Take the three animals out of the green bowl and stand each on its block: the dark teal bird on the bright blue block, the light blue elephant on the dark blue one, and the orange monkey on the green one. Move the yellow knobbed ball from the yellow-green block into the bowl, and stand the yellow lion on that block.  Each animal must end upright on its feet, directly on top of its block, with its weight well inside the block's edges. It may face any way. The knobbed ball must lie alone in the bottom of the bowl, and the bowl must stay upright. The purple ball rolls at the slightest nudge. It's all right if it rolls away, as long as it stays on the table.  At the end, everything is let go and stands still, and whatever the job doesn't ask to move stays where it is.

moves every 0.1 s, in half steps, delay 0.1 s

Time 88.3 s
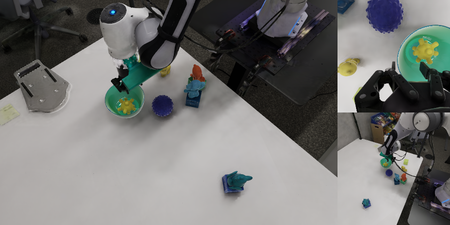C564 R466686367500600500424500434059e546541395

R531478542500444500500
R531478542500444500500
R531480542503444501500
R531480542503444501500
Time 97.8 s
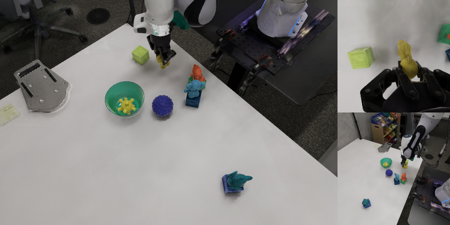C564 R492683397500600501570501428033e550524422

hold
hold
hold
hold
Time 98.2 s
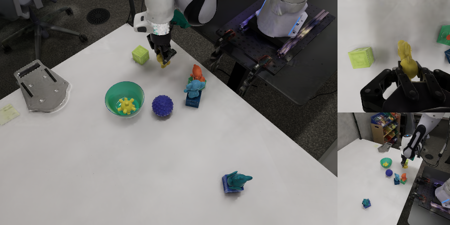C564 R492682397500600501570500429033e551523423

hold
R474498516
R449494534
R447494535
R431492543501500502490
R425492544
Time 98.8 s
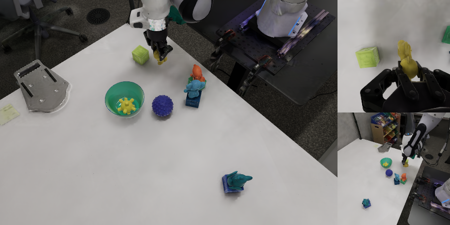C564 R487680403499600501570501429033e550523425

R427496539
R421500541501500502490
R421506541
R426512537
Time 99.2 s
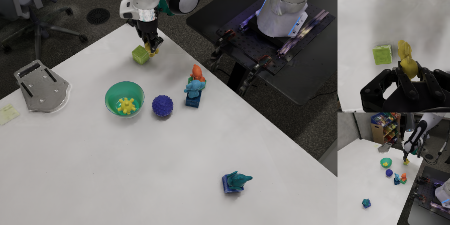C564 R477677410498600502570503429033e550524428

R438516528
R448526520498500501490
R456534513
R463538510
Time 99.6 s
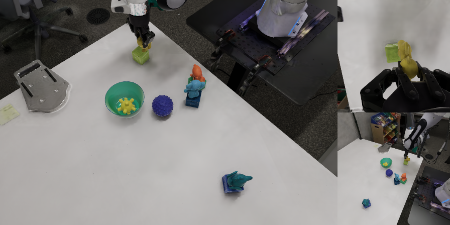C564 R471677415497600502570503429033e547526431

R464536507
R466534506
R466532506
R469530508
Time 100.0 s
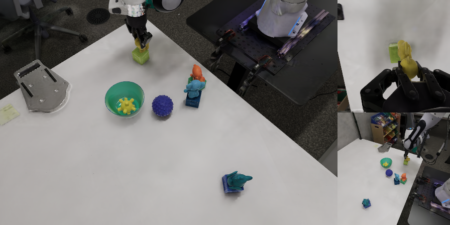C564 R469680416497600501570503429033e545529432

R469530510
R473528508501500502490
R477524507
R480522503
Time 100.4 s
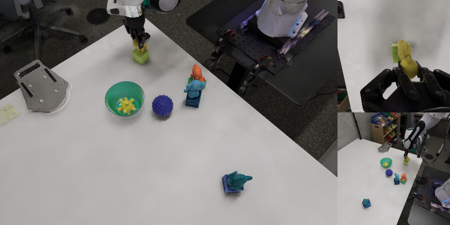C564 R467681417497600501570502429033e544531432

R482518503
R482518503
R484516504
R489514504
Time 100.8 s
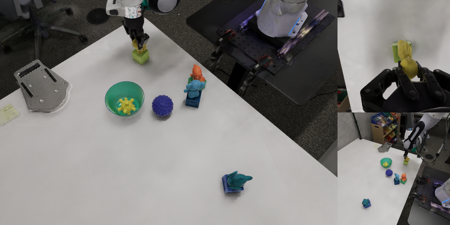C564 R466682417497600501570502428033e543532432

R493508503
R496502500
hold
R499496498
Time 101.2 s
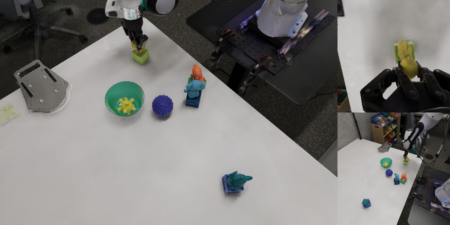C564 R465684417497600501570502428033e541533432

hold
hold
hold
R504498500
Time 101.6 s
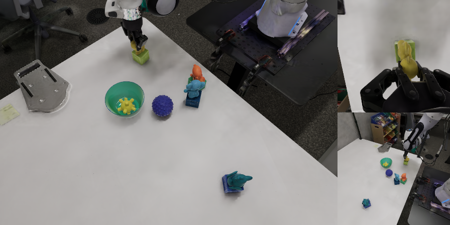C564 R464684417496600501571503429033e541533432

R504498500
R504498500
R504498500
R504498500500502500528
R504498500500502500528
R504498500500502500528
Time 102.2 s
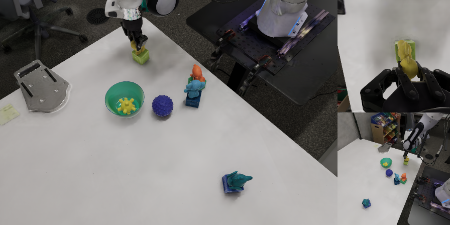C564 R464684417496600501570503429037e541533432

R504498500500500500521
R504498500500500500512
R504498500
R504498500
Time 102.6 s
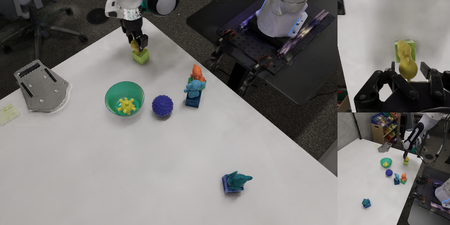C564 R464684417496600501570503429061e541533432

R503496501
hold
hold
hold
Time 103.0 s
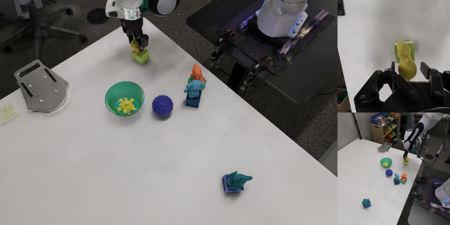C564 R465684417496600501570503429061e542533432

hold
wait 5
R500472500
R501442497
R504408499
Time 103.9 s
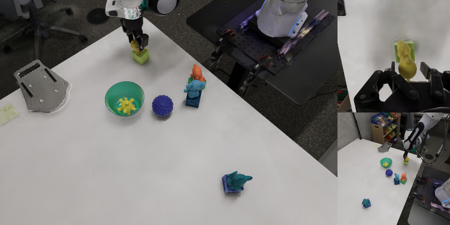C564 R464682417495600501570504429061e544531432

R509384496
R515370494
R519366495498500494500
R521404494498500494500
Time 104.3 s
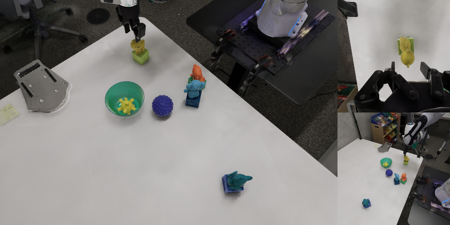C564 R463668417494600503570506428061e549524432

R521444494497498493500
R521480492495496493500
R516500492495496493500
R512506493493496494500
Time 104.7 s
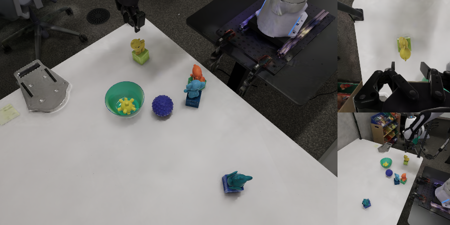C564 R464658418495600504569506428061e556518432

R508504493494496496500
R504502494496496495500
R500500496
R499500496
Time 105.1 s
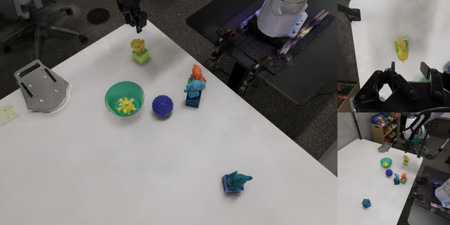C564 R466658417496600502570504429061e556518432

R494500496
R493498498
R494498500
R494500500
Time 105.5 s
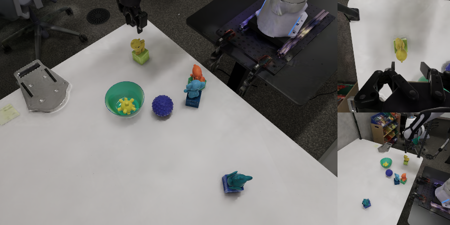C564 R466658417497600501571503429061e556518433

R496502500
R497502499
R497504499
R498504501
R498504501
hold
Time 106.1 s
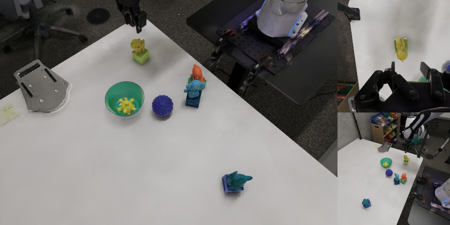C564 R465658417497600501570503429061e556518433

hold
hold
hold
hold
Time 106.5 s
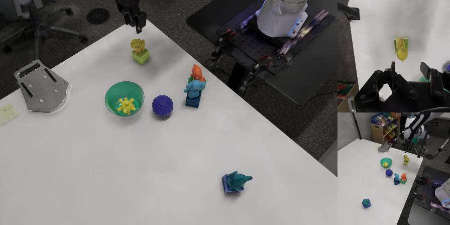C564 R465658417497600501570503429061e556518433

hold
hold
hold
hold
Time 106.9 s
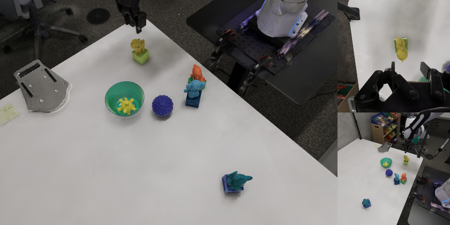C564 R465658417497600501570503429061e556518433

done
